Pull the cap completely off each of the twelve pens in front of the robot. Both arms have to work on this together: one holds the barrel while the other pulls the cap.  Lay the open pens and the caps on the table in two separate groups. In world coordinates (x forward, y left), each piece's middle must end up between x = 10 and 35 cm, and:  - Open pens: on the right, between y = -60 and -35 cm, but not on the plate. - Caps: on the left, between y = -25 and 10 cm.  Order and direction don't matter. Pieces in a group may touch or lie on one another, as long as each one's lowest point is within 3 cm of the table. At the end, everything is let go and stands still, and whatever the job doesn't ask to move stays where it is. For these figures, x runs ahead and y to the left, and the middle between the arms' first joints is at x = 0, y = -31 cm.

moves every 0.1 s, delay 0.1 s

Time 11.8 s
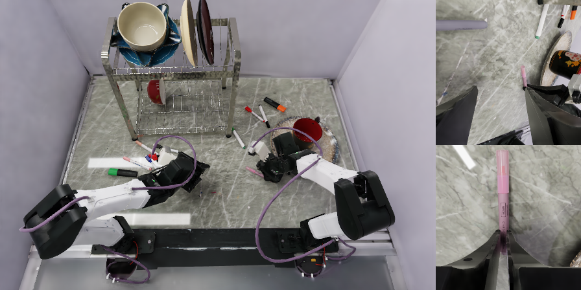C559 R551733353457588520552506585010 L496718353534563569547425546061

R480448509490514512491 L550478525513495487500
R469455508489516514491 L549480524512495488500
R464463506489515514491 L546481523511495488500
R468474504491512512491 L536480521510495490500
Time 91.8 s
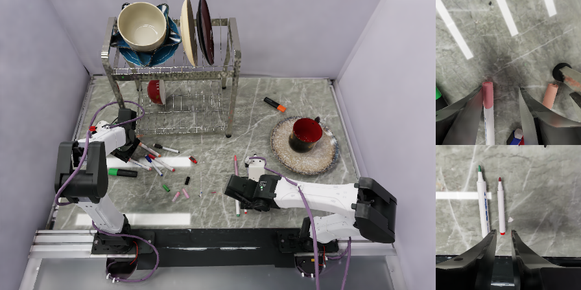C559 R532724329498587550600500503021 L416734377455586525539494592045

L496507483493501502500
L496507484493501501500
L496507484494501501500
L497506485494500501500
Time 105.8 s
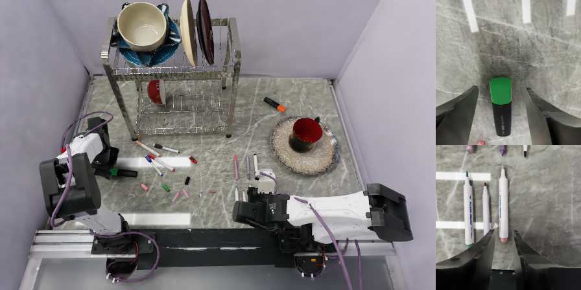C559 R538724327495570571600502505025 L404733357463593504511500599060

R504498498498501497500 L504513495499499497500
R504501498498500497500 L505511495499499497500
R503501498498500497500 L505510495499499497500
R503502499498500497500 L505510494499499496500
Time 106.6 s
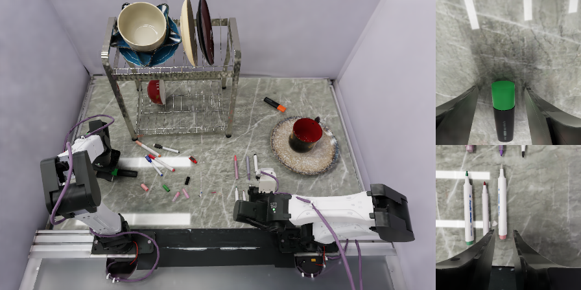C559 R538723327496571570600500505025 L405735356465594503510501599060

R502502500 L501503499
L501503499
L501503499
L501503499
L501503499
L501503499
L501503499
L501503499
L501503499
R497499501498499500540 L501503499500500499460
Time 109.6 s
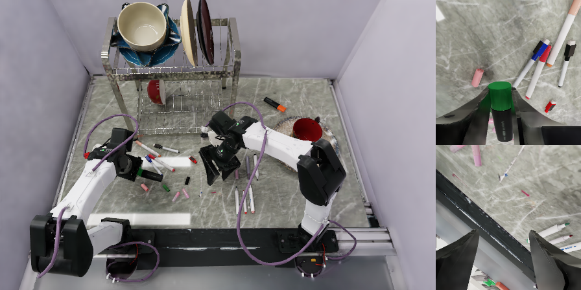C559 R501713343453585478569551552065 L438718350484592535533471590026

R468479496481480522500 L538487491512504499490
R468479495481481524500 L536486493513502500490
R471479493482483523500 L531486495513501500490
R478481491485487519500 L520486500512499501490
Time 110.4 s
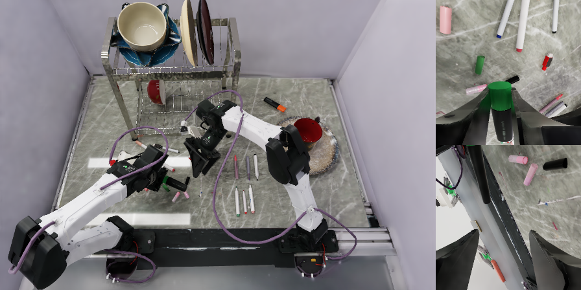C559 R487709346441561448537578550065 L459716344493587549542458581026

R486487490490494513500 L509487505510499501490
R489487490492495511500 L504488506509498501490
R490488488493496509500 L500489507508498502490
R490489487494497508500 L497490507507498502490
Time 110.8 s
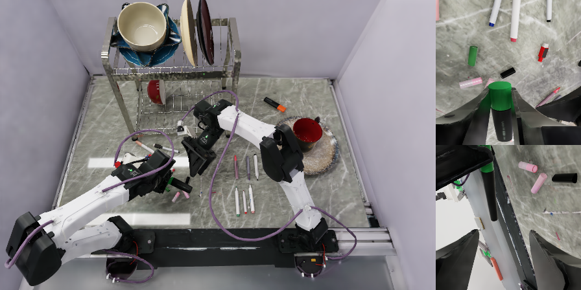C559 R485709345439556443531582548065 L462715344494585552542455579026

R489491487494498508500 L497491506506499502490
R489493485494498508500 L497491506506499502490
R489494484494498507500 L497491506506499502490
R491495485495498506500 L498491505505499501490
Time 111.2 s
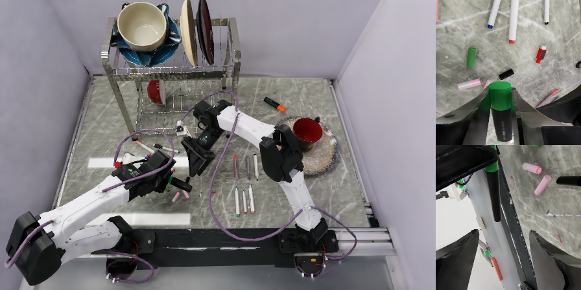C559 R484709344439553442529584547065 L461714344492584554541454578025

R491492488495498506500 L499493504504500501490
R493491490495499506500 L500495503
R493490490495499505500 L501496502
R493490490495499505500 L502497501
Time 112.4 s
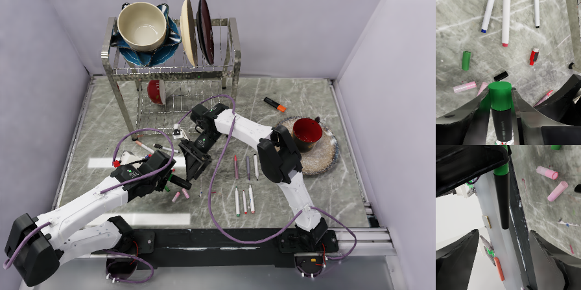C559 R482708341437547438524587543065 L461712346491582557541451577025

hold
R496504495501500501500 L500500499
R491508488502500502500 L500498499
R488512482502500503500
R485510479504500505500
R484501486505501506500 L499501498
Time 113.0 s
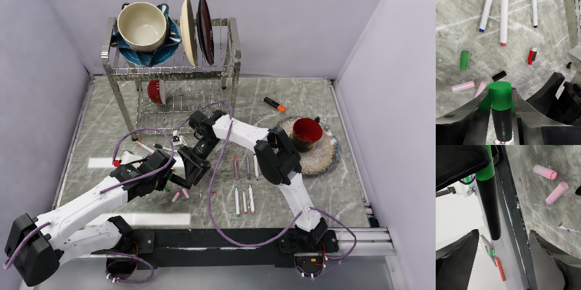C559 R481714335439547436525588541065 L461711346492581558541450576025

R485495494506501507500 L499502498
R488493500505502506460 L499501498
R492494501504502505460 L499501498
R495494500503501503460 L499501498
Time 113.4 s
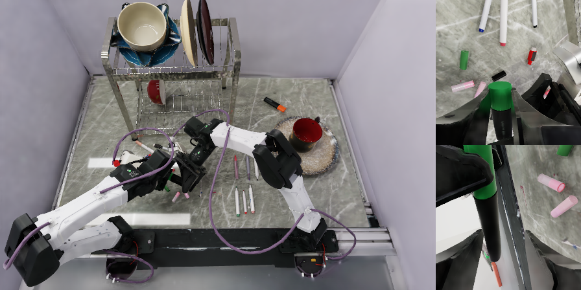C559 R478715333437546437522588542027 L461712346491582557541451577025

R496494501504501503473
R498494504504501502478
R501498509505502501489
R501498509505502501489
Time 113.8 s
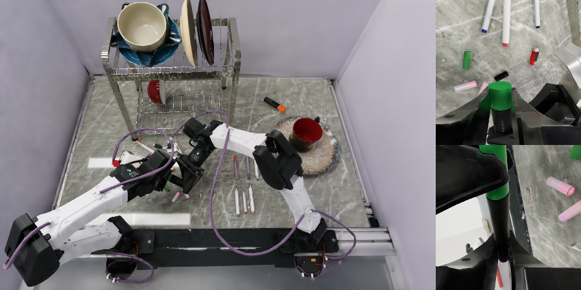C559 R477713331437544436520589542012 L461712345491582557542452577025

R501498508505502501489
R505498503502501497490 L494499502502498503490
R509499498500501494490 L486498505503496506490
R517500490495501489490 L472496508506491512490
R525502482490500483490 L457494512509487519490
R534503477489500482490 L445493517509487520490
R543505473489500481490 L433492523510486521490
R549507481496504479490 L443498516501491517490
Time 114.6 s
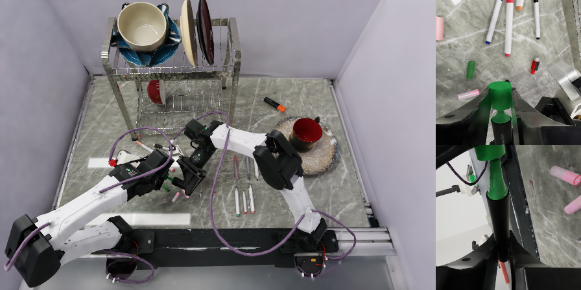C559 R483715326442545432530589533012 L451711349477578558539452579025

R546503495506506480490 L465508502491499512490
R543499511513509480490 L487519489481504509490
R542501522516511479490 L499523481477505506490
R544507527516512476490 L505523476475504503490
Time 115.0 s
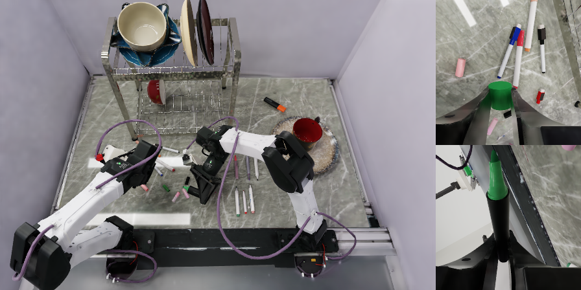C559 R494714325446556437546582535012 L444713350469581550542465584025

R546513526516513474490 L506524472475503501490
R547514525516514474490 L507525470474503501490
R548512525516514474490 L507525469473503500490
R547510527517515476490 L508527470477503500490
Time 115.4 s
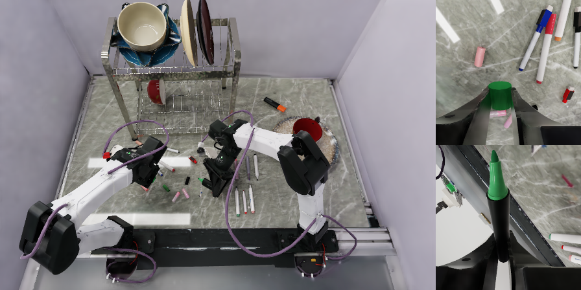C559 R504717330452572449563568537012 L445718345469589533545483588025

R547510528517515476490 L508528470480502500490
R549511527517516476490 L506532475487502500490
R548511528518517477490 L502537478491500501490
R549510529519517478490 L498535483494499501490
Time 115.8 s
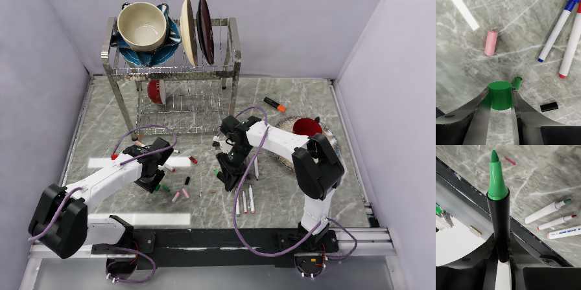C559 R516719338463587468581548535012 L448727339470594519549498587025

R548510530520518479490 L498528489496498500490
R547509532521518480490 L498519496498497500515
R547510533522519481490 L497516497499497500515
R547509534522519482490 L495514494498498501514
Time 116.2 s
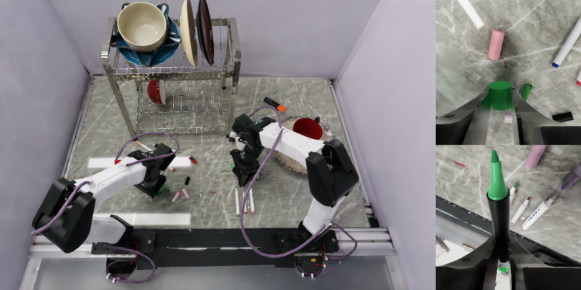C559 R527721342473595483590531529012 L449731338471594518549499587032

R547509535523519482490 L495512492497498501500
R546508537524519483490 L494503490497498501500
R546508537525520484490 L493495489496498502500
R546510537524518486490 L488482488496495502500
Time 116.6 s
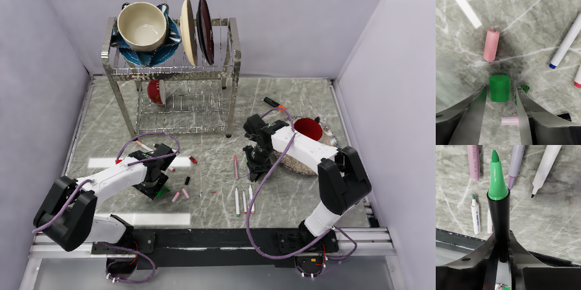C559 R538723348484599502597515518012 L449732339471594518549498587039

R546511537523517488490 L484470488497491501500
R538519534518513490490 L472471486498486501500
R530525529514509492490 L460480480497483501500
R519524523510505494490 L451494473494481502500
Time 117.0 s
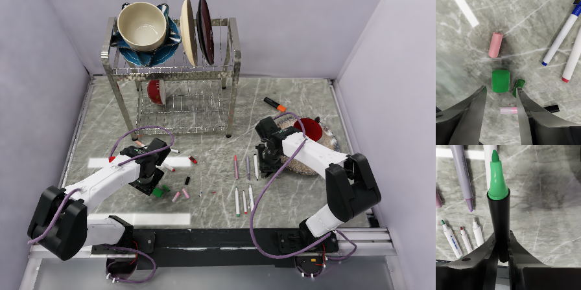C559 R549728354493598517600506507012 L446724340471594519543495590039

R512521519508503495490 L449501470493481502500
R508517515507502495518 L458508469492486502500
R507514512506502495518 L467510471492490502500
R508510510505502494517 L482509477492496502500
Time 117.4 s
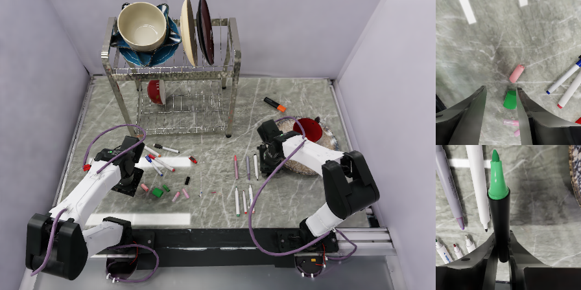C559 R550733357493597522600506505027 L430721336468594512521495598039

R509508509504502494500 L491509482493499501500
R510500508504502494500 L496509484494500501500
R510492508504502494500 L497509485494500501500
R506479507504500494500 L497509485494499501500
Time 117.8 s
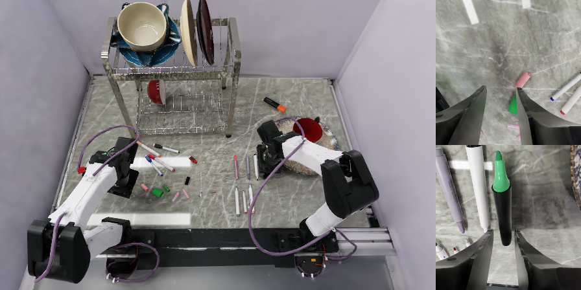C559 R550733357493597522600506505029 L429721335467594511521496598039

R501467508504497495500 L497509485494499501500
R486466511506493496516 L497507487495499501500
R474472510506489497516 L498504492497499500500
R466485506505487497512 L499501496
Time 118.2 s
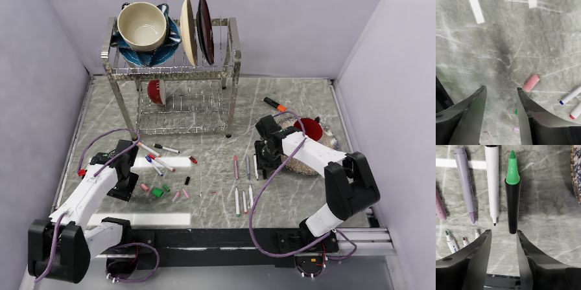C559 R545725359491597523599507511044 L428723331467594506521501598039

R464494505504487497500
R463500507504488497500
R462502508504488498500
R460500511505488499500
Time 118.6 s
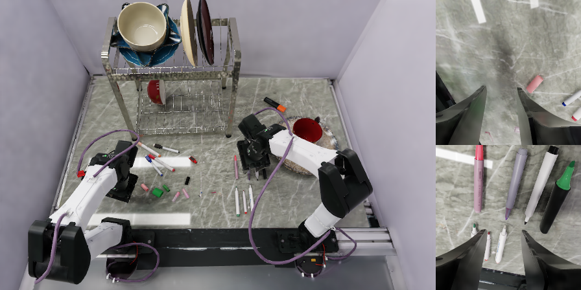C559 R532724357487597522596507526045 L428723331467594506520501598039

R458499513506488500500
R457499514507487500500
R456499514508487501500
R455499514509487501500
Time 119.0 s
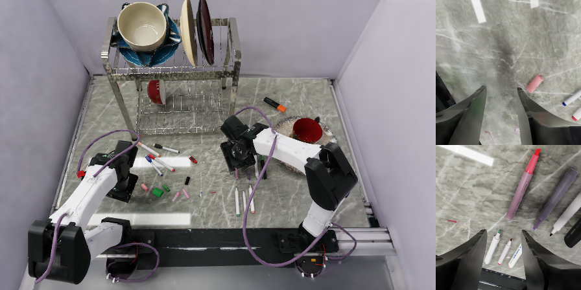C559 R519724357482596521591508540045 L428723331467594506520501598039

R453499515509487502500
R452498516510487502500
R452499516510487503500
R452499516510487503500
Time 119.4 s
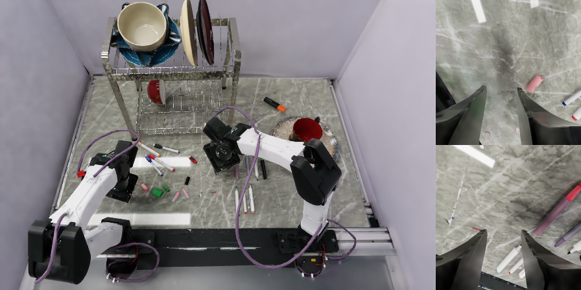C559 R506724357477595521585509551045 L428723331467594506520501598039

R452499516510487503500
R451498516510487503500
R450498515511487503500
R450498515511487503500
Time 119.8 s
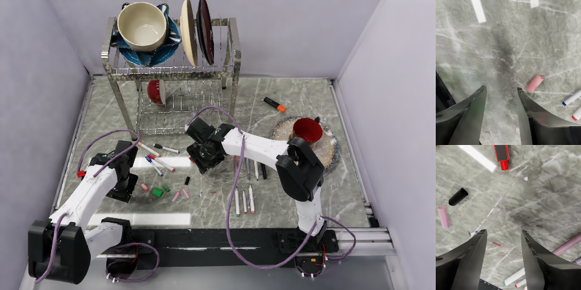C559 R492724358471593521577510564045 L428723331467594506520501598039

R450499514511487503500
R451499514511488503500
R453500514511488502500
R467500513510492501500
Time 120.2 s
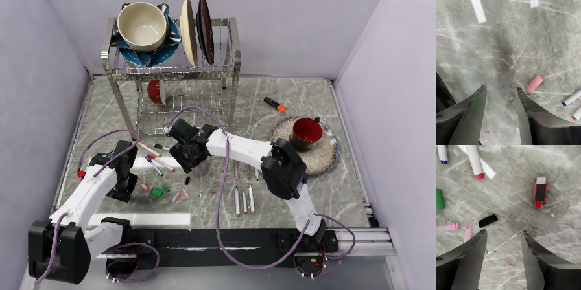C559 R475724359463590522565509575045 L428723331467594506520501598039

R471501512509492501500
R476502511508494500500
R474501512509494501500
R478502510508495500500
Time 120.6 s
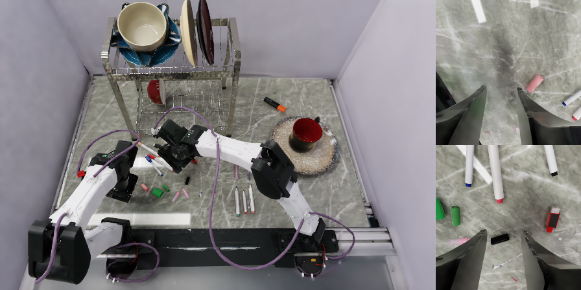C559 R467724360459588522558507581045 L428723331467594506520501598039

R484506508507496499500
R487508510507497500500
R489509511506498500500
R490509511506499500500
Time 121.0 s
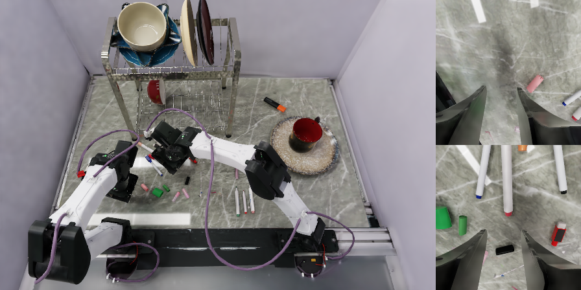C559 R464725359458588521555505584045 L428723331467594506520501598039

R487508512507499501500
R486507512507499502500
R484505512507499502500
R485503513507500503500
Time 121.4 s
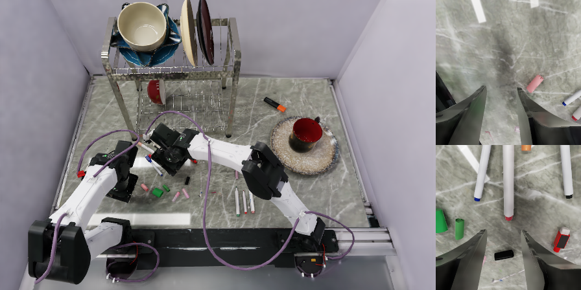C559 R463729359459589520552505585045 L428723331467594506520501598039

R487501513507500503500
R490500512507501502500
R491499512507501502500
R492499511506501502500
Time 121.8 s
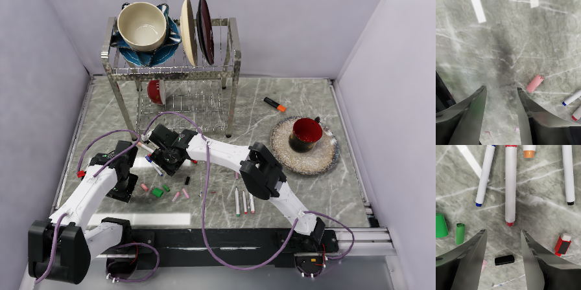C559 R462729359458589521552504585045 L428723331467594506520501598039

R492499512506501502500
R493499511506501502500
R495499509505501501500
R498499506503501500500
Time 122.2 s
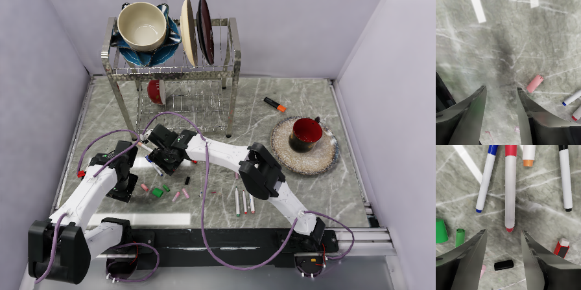C559 R460729361457587523551503586045 L428723331467594506520501598039

R499499503
hold
hold
R502501499
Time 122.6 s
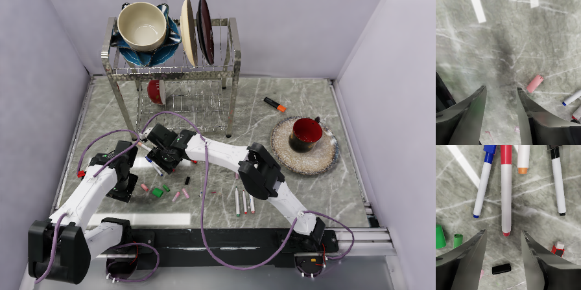C559 R459729362456586526552501585045 L428723331467594506520501598039

R502501499
R502501498
R502501498
R502501499
R501501498
R501501498
R501501499
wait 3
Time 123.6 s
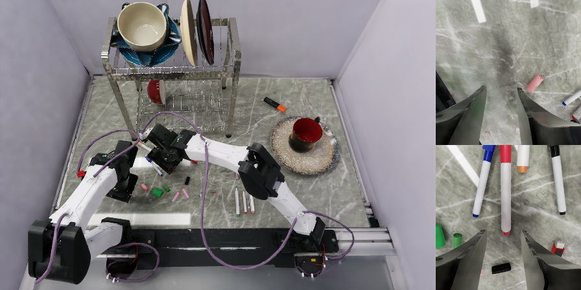C559 R459729362457587525552501585045 L428723331467594506520501598039

hold
hold
R498503502
R497507504500501501500
R497511504
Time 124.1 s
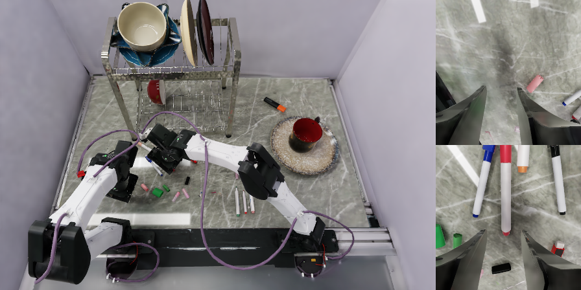C559 R459729362457587525552501585045 L428723331467594506520501598039

R499512503
R498511503
R499510503
R500514502
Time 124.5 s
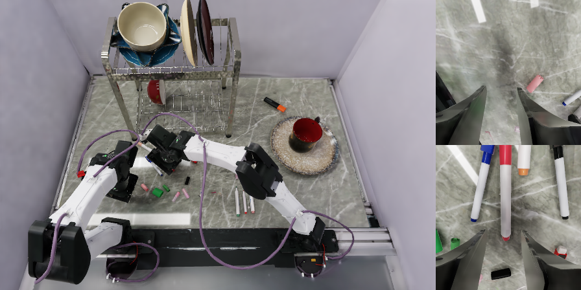C559 R458731363457587526552501585045 L428723331467594506520501598039

R502517501
R502515501
R502512501
R502509501
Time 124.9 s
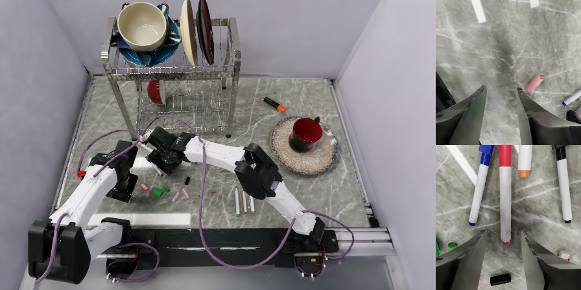C559 R458734363457587526552501585045 L428723331467594506520501598039

R502508501
R502507501
R502508501
R502506501
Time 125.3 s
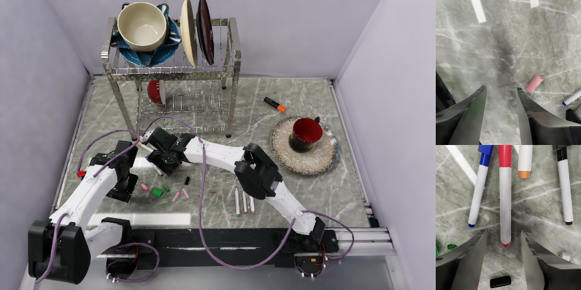C559 R459735362457587526552501585045 L428723331467594506520501598039

R501503501
R501501501
R501501500
R502502500
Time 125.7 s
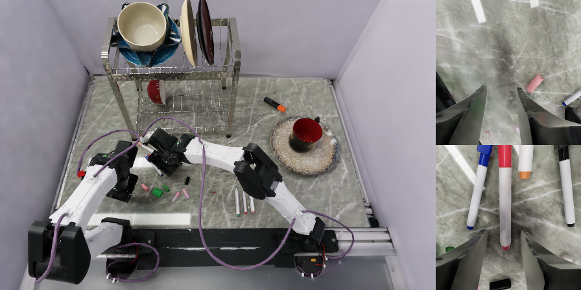C559 R458735363456586526552501585045 L428723331467594506520501598039

R503502499
R503502499
R503502498
R503502498
R503502498
R503502499
R503503498499500499460 L502499502501501498522
R502505498499500498460 L504499503501503496522
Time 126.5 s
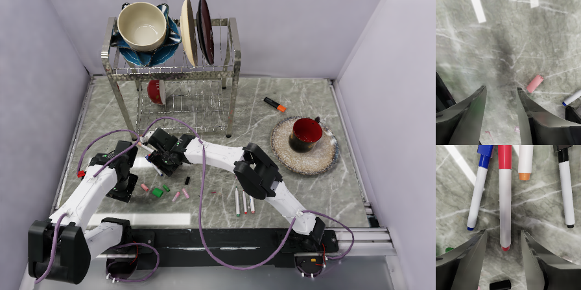C559 R458735363456586527552500585033 L428723331467594506520501598045

R502507497499500498468 L509496507503507490516
R502508497498500498489 L513494509504511486500
R503508497498500498489 L518492512507514482500
R503507498498500498489 L522491515508517480500
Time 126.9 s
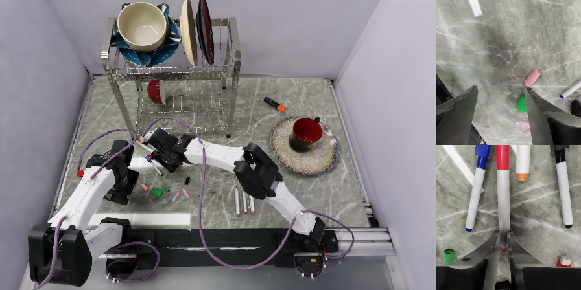C559 R458735363456585527553500585012 L430722332475596509524497597061

R502497498 L524491516510519479500
R502486498 L524491517510520479500
R506475494493499501490 L525490518512520479500
R509464491489498504490 L525489517513520479500
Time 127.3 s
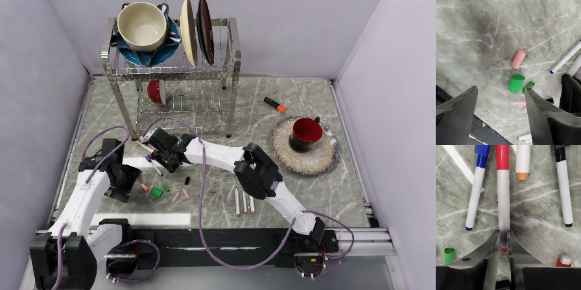C559 R459735363457586526553501585012 L435720336497598520536483592061

R515460485485497509490 L529487520511517483500
R524456480483496511490 L533485522510513487500
R528456476483496514490 L537483526507509492500
R525456476483496516490 L539479531506505494500
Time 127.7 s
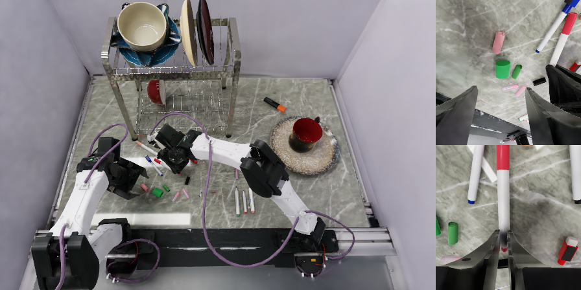C559 R468732357455589510552517584012 L443719338512596525545473585061

R519459476484496519490 L538475536506501496500
R513462479486496520490 L534476536505497497500
R504465486491497518490 L524482529505496497500
R500465490493497517490 L518488526504495498500
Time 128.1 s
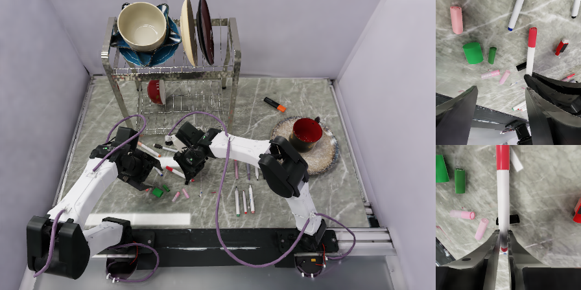C559 R479729349449586494550536579012 L454713345516595525548470582061

R497466493495497516490 L515492524504495499500
R500468493495497515490 L516492524504497500500
R500468495496497514490 L516492524504498500500
R497469497497497514490 L512492522505497499500
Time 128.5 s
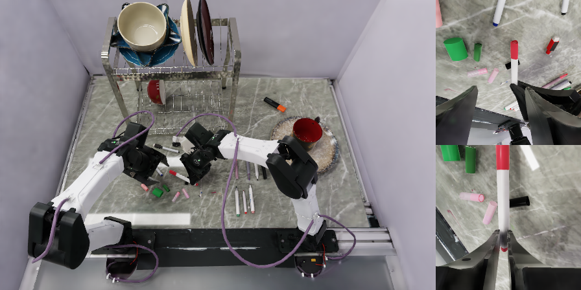C559 R482727345444582487548544576012 L457714348516596525547471583061

R493470500500498512490 L509495520505497499500
R491471502501498511490 L506498518505498499500
R489472504503498510490 L506500517504498499500
R490473505503498509490 L505502515504499500500
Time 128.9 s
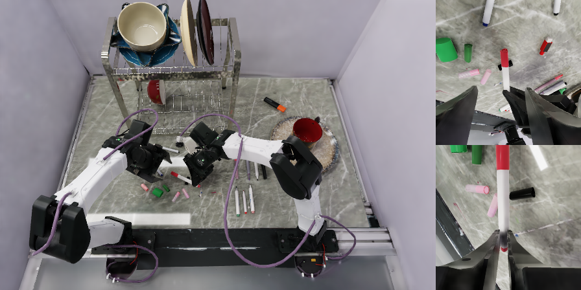C559 R483726344441579483546549574012 L459714351516595526546470584061

R490474506504498509490 L505502514504499500500
R490474506504498509490 L504501512504499500500
R491476506504499508490 L503500509503499500500
R493482506503499506490 L502501507
